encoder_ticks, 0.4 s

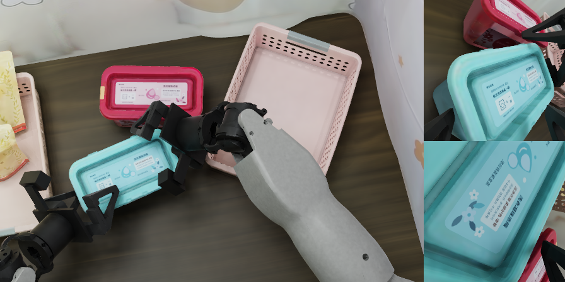R joints -9 -10 31 97 62 32 61, 505 101 88, 20 67 -71, 37 62 69, 89. L joints -28 42 -5 -119 74 29 -1, 416 211 107, 64 -58 -50, -19 -75 63, 90. Camera 153 44 1257, 28 -4 -96, -13 -99 0
1949,1933,2396,3154,2756,2411,2747,89,1729,2528,1988,695,2885,2379,2037,90

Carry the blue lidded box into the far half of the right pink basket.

1944,1920,2393,3163,2736,2404,2752,89,1708,2532,2004,694,2881,2359,2071,89
